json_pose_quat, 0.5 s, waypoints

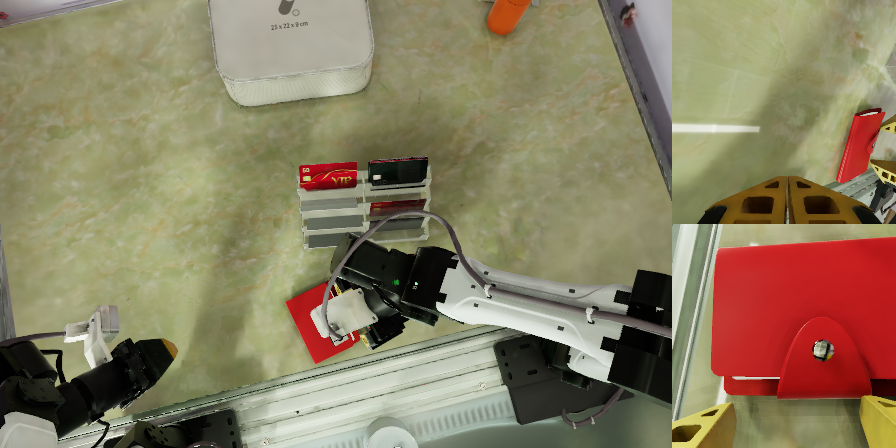R 129 -9 24, -16 43 -89, 96 26 -5, 62. L 140 270 67, 24 -61 -75, 29 -70 66, 0. Camera 144 17 808, 16 -4 -99, -23 -97 0
{"right": {"position": [0.129, -0.009, 0.024], "rotation": [0.201, -0.597, -0.767, -0.122], "gripper": 0.062}, "left": {"position": [0.140, 0.270, 0.067], "rotation": [0.346, 0.919, 0.180, 0.064], "gripper": 0.000}}

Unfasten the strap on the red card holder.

{"right": {"position": [0.137, -0.004, 0.018], "rotation": [0.187, -0.608, -0.759, -0.140]}, "left": {"position": [0.140, 0.269, 0.067], "rotation": [0.340, 0.920, 0.181, 0.066]}}
